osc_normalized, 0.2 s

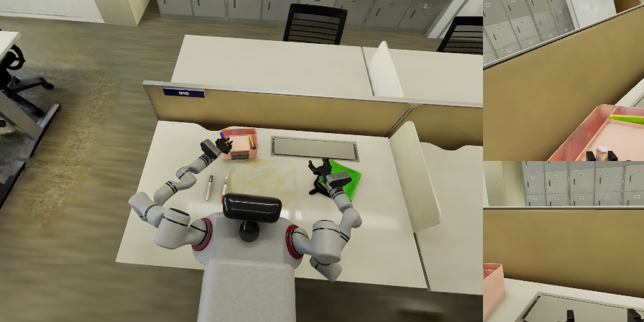R 429 -316 160, 92 29 -27, 30 -95 0, 63. L 530 125 128, 82 -49 -31, -57 -75 -34, 17. Camera -191 26 1203, 49 2 -87, 8 -100 2

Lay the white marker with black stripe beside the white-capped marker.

[0.000, 0.000, 0.000, 0.000, 0.000, 0.000, -1.00, -0.002, -0.002, 0.002, 0.007, 0.000, 0.000, 1.00]
